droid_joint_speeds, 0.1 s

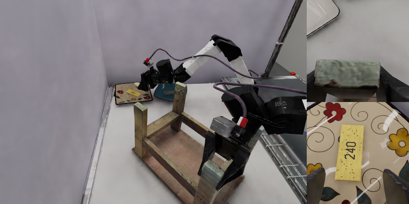R joints -3 127 82 26 29 10, 596 -411 88, 80 -52 -28, -55 -84 -1, 61. L joints -26 95 78 -22 -60 -34, 432 247 229, 73 61 -32, 63 -77 -2, 48. Camera 583 472 644, -5 -79 -61, -100 6 0

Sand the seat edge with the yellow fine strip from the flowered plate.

[0.04, 0.16, 0.26, -0.18, -0.07, -0.05, 0.26, 0.00, 0.00, 0.00, 0.00, 0.00, 0.00, 0.94]
